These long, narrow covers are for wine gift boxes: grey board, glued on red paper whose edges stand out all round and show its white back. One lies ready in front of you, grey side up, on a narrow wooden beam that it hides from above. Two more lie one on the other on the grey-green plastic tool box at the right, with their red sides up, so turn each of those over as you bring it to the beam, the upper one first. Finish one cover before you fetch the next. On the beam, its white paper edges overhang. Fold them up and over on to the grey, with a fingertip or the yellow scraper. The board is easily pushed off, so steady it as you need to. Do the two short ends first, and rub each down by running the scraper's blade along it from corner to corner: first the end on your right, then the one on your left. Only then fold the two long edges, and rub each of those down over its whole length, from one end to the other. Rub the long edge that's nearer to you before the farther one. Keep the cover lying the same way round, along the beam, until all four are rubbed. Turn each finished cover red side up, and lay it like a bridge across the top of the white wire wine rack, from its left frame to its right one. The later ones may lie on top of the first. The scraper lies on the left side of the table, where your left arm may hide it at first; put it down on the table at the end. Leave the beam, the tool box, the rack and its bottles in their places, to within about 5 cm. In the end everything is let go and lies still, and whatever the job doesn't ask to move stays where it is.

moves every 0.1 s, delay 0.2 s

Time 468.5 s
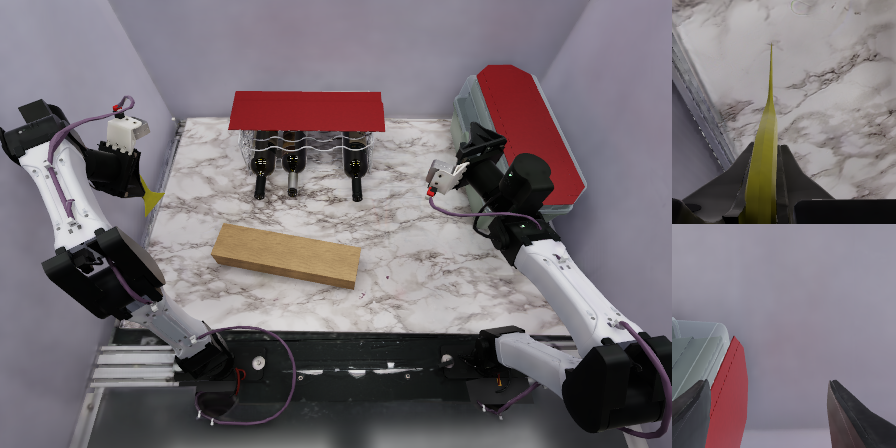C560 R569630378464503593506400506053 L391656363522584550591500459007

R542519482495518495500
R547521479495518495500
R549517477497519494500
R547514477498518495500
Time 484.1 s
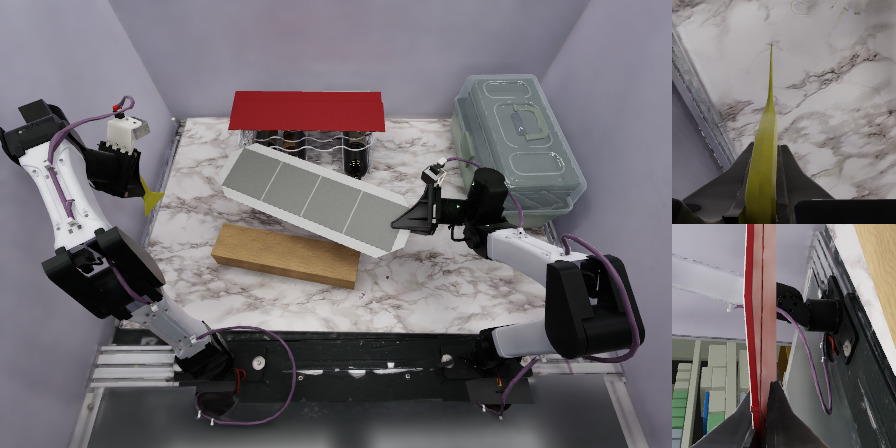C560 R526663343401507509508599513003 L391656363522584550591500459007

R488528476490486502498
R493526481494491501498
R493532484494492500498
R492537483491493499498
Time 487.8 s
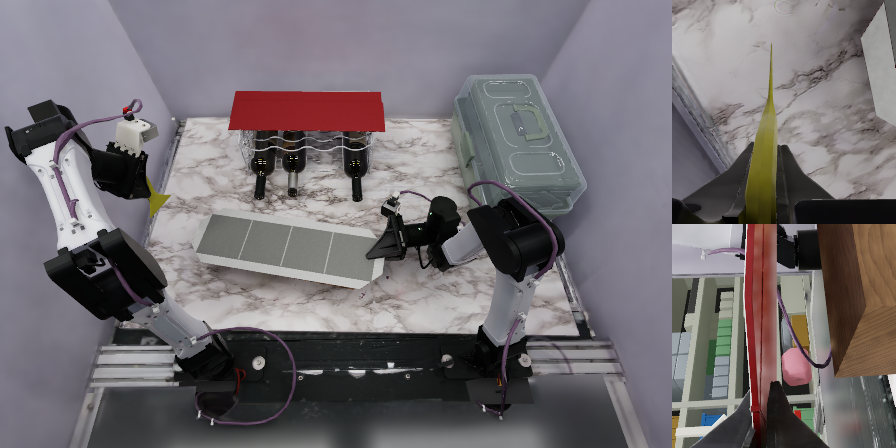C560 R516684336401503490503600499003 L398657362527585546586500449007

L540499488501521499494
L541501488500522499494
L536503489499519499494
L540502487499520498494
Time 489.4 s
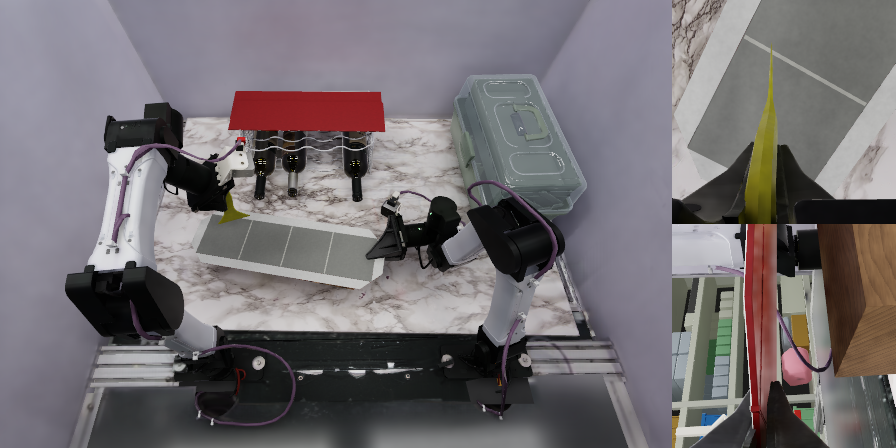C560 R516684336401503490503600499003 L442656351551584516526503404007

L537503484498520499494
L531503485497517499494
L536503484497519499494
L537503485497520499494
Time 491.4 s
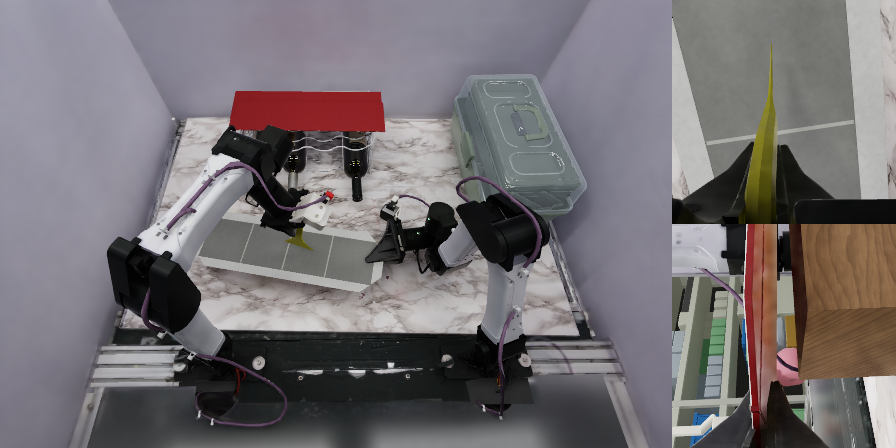C560 R516689336401503490503600501003 L478668340550585482465500406007

R500514501 L503510498
R500515502 L503511497
R500514502497502499498 L503508497
R500513501497502499498 L503505497
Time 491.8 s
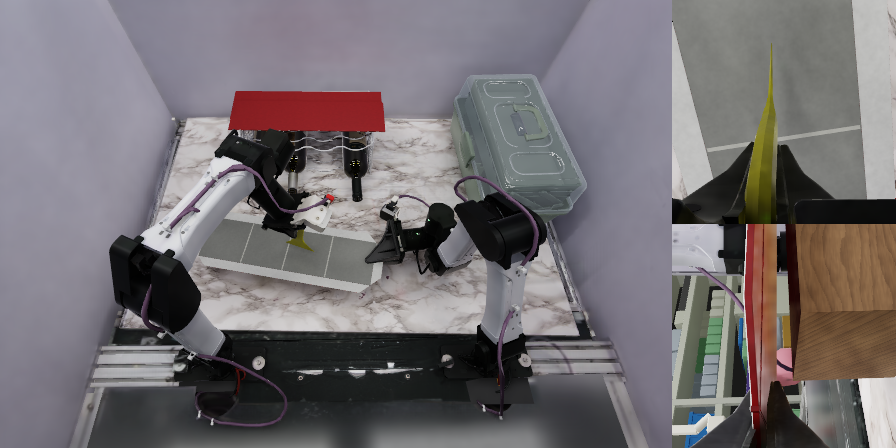C560 R516690336401502490502600503003 L478671341550585482465500406007

R500512501496502499498 L503502497
R500511501496502499498 L503502496
R500511501496502498498 L502502496
R500510501496502498498 L502501497
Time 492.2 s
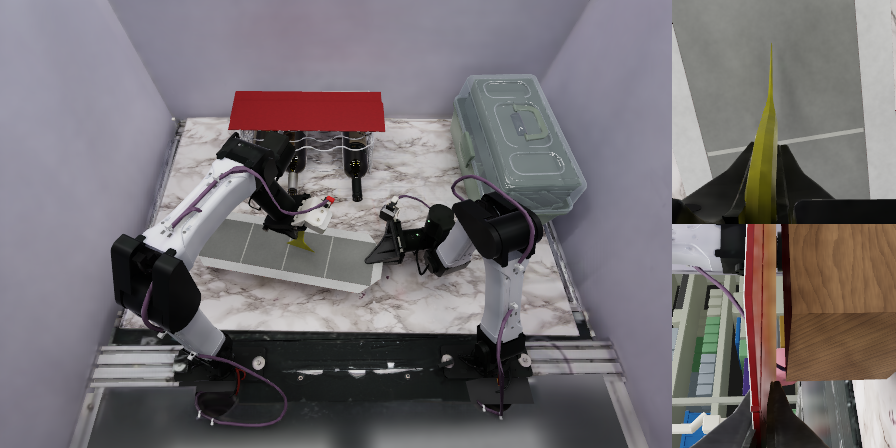C560 R516691336401502490501600503003 L478672341550585482465501406007

R500510501496502498498 L501499498
R500509501496501498498
R500508501496501499498
R500505501497501499497
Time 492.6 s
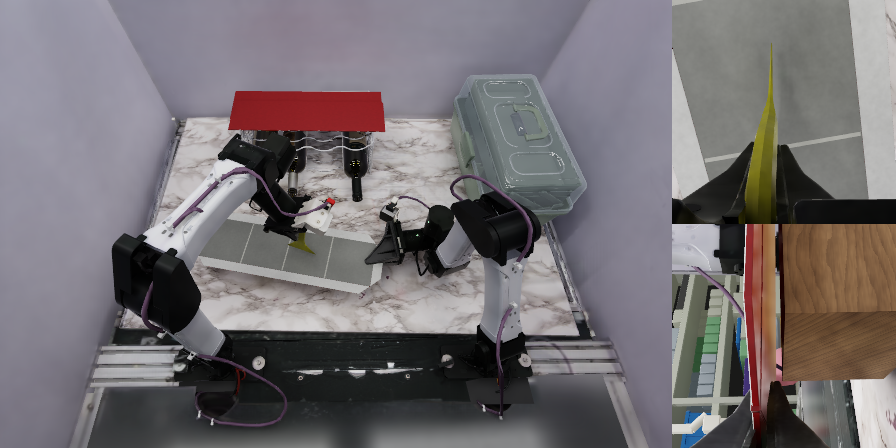C560 R516692336401502490502600503003 L479672340550584480463500407007

R500503501497501499497
R500502501
R500502501
hold
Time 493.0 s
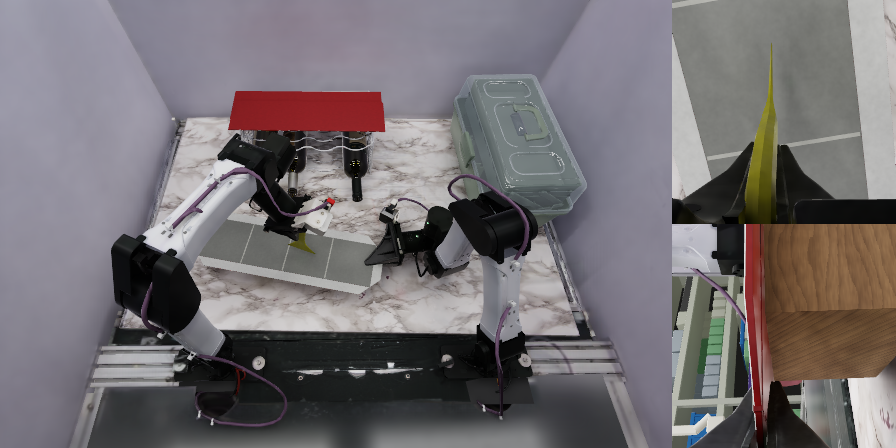C560 R516693336401502490502600501003 L479672340551584481463501407007

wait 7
R500502501499501499536
R500502501499501499536
R500501500499500500530
R500498499
R501496498
R501495498503499501500
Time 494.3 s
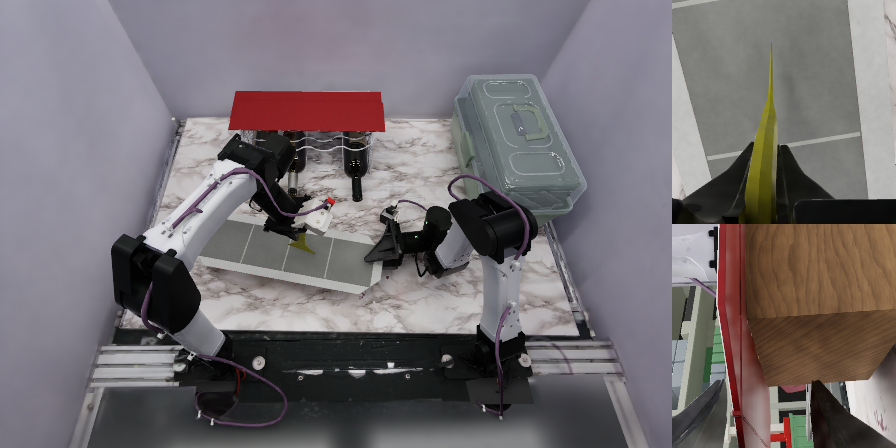C560 R516695336400504491504600497038 L479672340551584481463501407007

R500494499503499501500
R500495499
R500495499
R503495498502502500500
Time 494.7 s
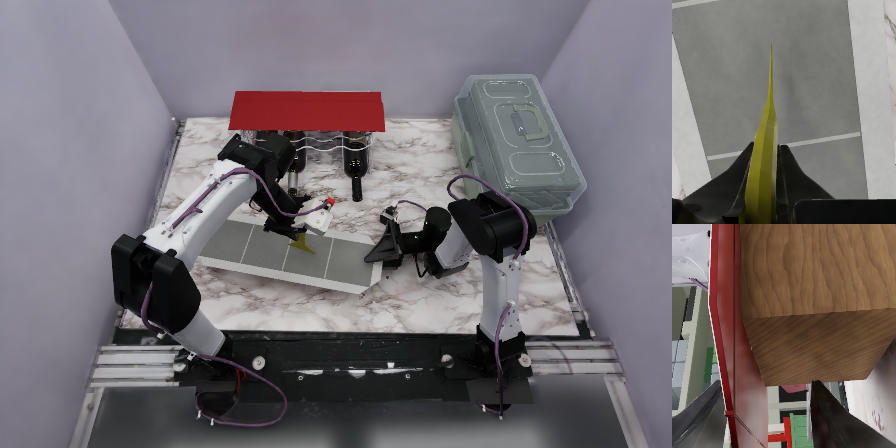C560 R516695336400504492504600498038 L479672340551584481463501407007

R505495497502504499500
R510495494502510496500
R513496494502514494500
R512499496501514494500
R512502501500514494500
R510507503498513494500
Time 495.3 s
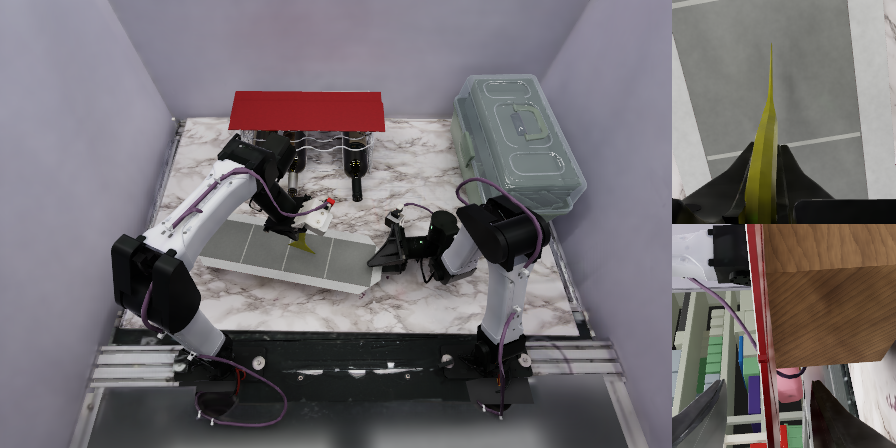C560 R519691332400506498506600501038 L479672340551584481463501407007

R511508500497513494500
R511505500498512494500
R509504501499510495500
R508504502499509495500
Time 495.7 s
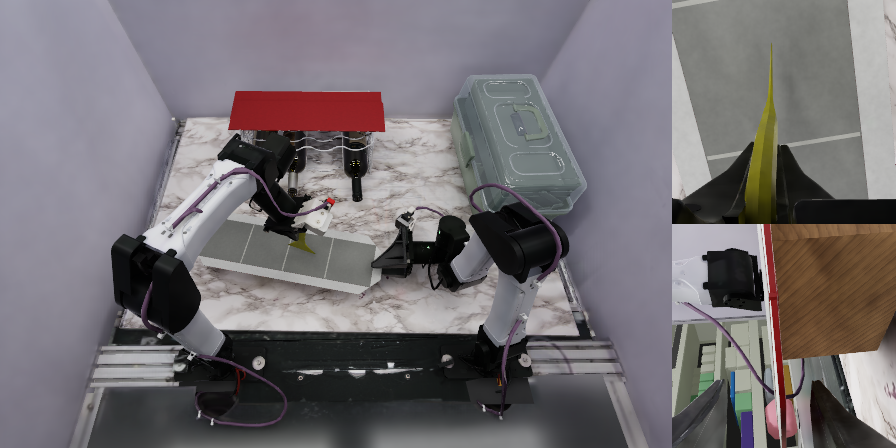C560 R521692332401511509511599499038 L479672340551584481463501407007

R509505501499509495500
R508507500497508496500
R506506501498506497500
R504506502498504497500
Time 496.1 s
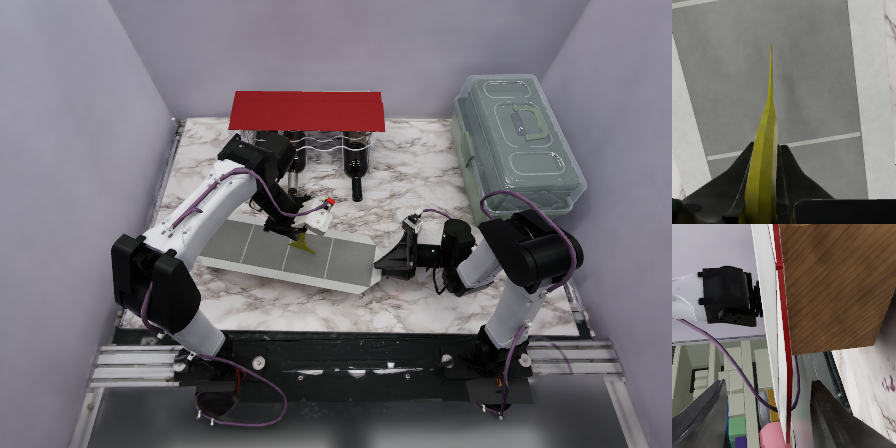C560 R523691331402513516514599500038 L479672340551584481463501407007

R504505501498503498500
R503505500498502498500
R503504500498502498500
R503504500
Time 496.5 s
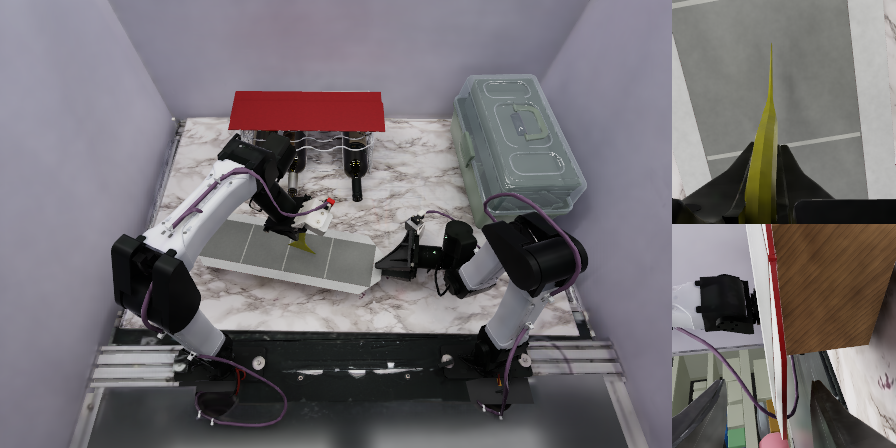C560 R523692332403514518515599499038 L479672340551584481463501407007

R502502500
R501502500
hold
hold
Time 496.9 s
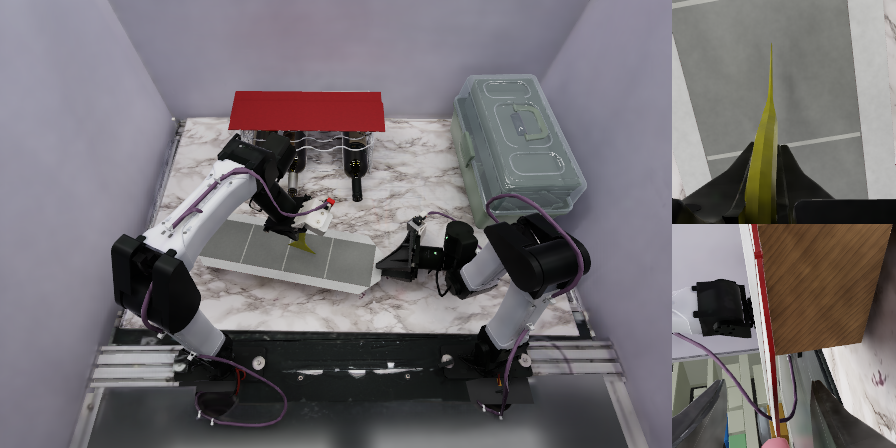C560 R524693332403516519516599497038 L479672340551584481463501407007

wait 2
L501502500
L501503500501499501494
L501507500
L500510499
L498515499
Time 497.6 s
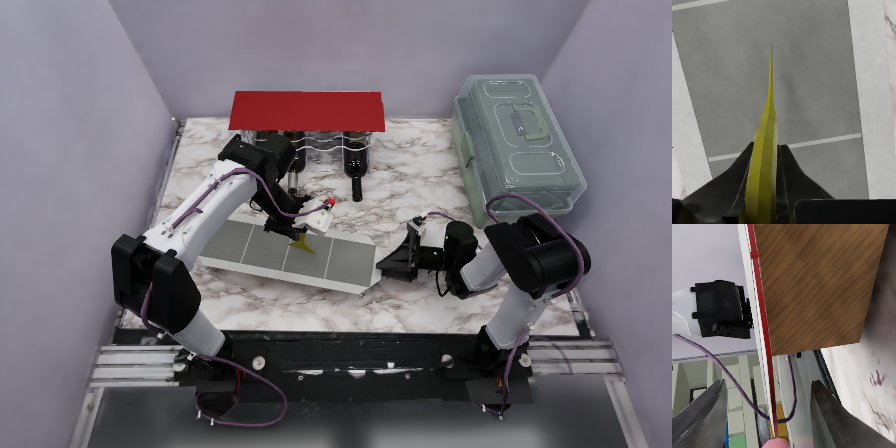C560 R524693332403516519516599497038 L479672340551584481463502407007

L497518500
R500493500 L496519500498499504494
R499486500 L494519499497499505494
R499479500 L494515499497499505494
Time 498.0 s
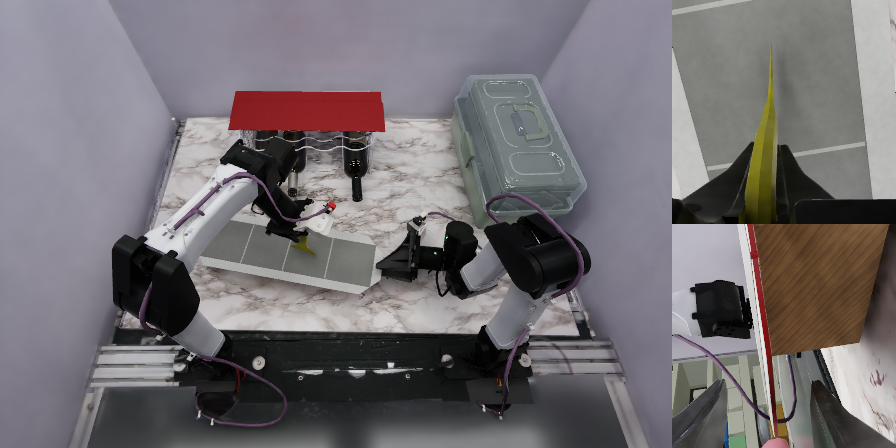C560 R524693332403517519516599497038 L479675340551584481463502407007

R499476500 L494513499497499505494
R496481501 L494512499498499505494
R493486502 L494512500498499505494
R488490505 L495512500498499504494
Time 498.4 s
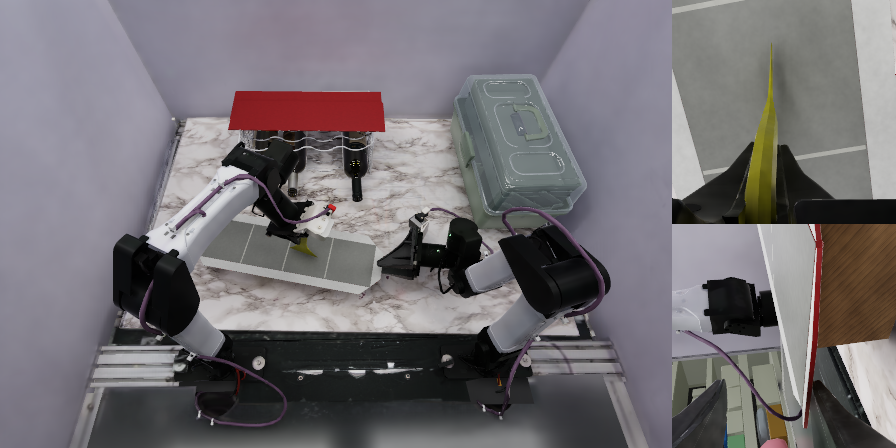C560 R524686331403516520516599499038 L479676340551584481463501407007

R483491507 L495511499497499504494
R480493508 L495510499497499504494
R479495509 L496509499497499503494
R482498509 L496508500498499503494
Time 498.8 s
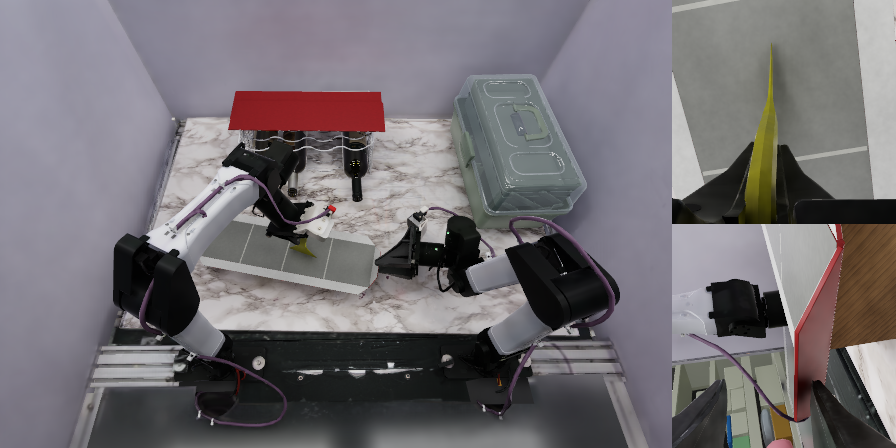C560 R521685331403517519517599497038 L479676340550585481463501407007

R485499509 L496508500498499503494
R490497509 L496508500498499503494
R492496508502501502500 L496508499498499503494
R498494508502501502500 L496508499498499503494
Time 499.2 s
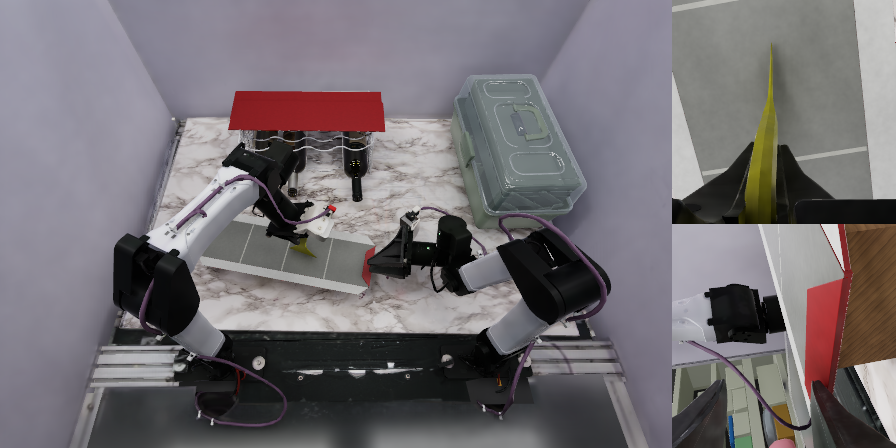C560 R518687332403518518517598496038 L479676340550585481463501407007

R503494509 L496508499498500503494
R513493513503500502500 L498503500499500502494
R522493517505498502500 L500498500500500500494
R525494525509495504500 L500494501
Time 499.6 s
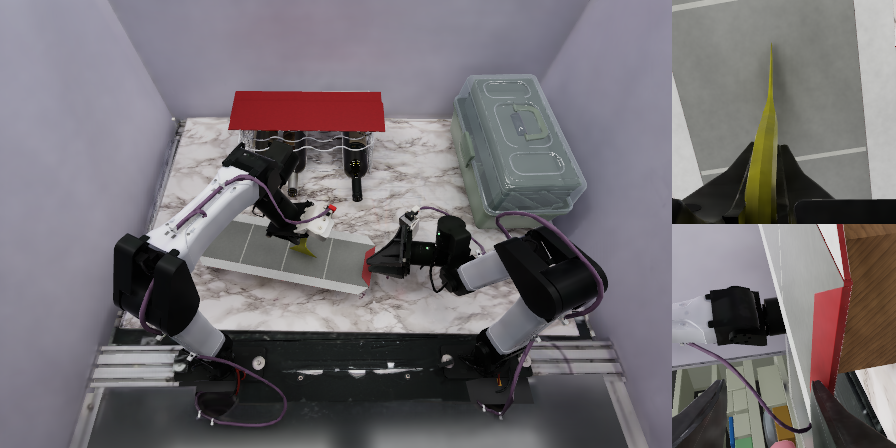C560 R519687333403517520517598496038 L479676340550585481464501407007

R523495529513491505500 L500491501
R518499531515487507500 L503483501
R516502530518485507500 L506476501
R512506524518486507500 L515474501503500499494
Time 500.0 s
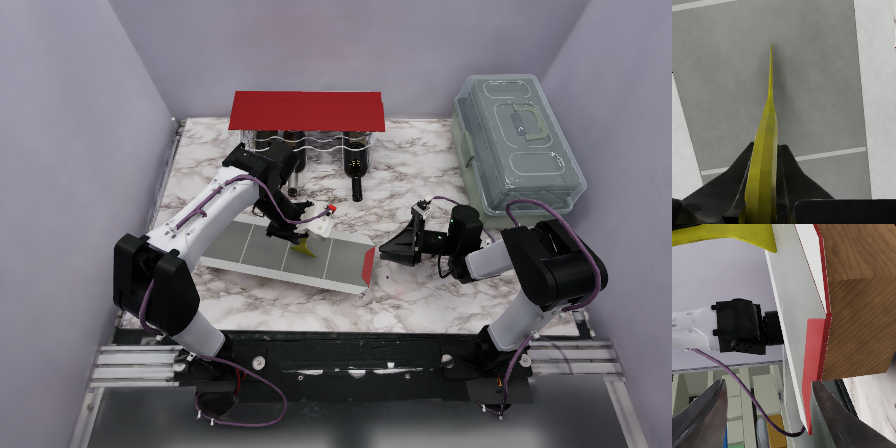C560 R527687343403513520514599502038 L479676340550585481464500407007

R510510517517488506500 L525473499506500497494
R506511507513491504500 L533479497507500496494
R503510503510493503500 L538481499509500495494
R497503502508495502500 L542481504511499494494
